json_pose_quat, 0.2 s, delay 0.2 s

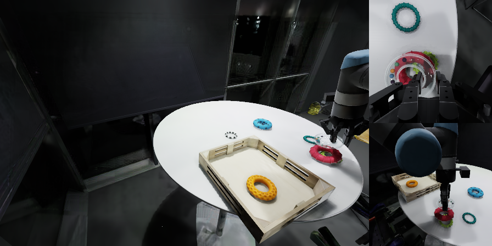R 396 -159 98, -12 -21 -97, -80 -55 22, 22. Camera 292 558 430, 76 -43 -49, -50 -87 -2
{"arm": {"position": [0.396, -0.159, 0.098], "rotation": [0.124, 0.881, -0.457, -0.007], "gripper": 0.022}}

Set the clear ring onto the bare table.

{"arm": {"position": [0.504, -0.263, 0.073], "rotation": [0.037, 0.887, -0.460, -0.006], "gripper": 0.000}}
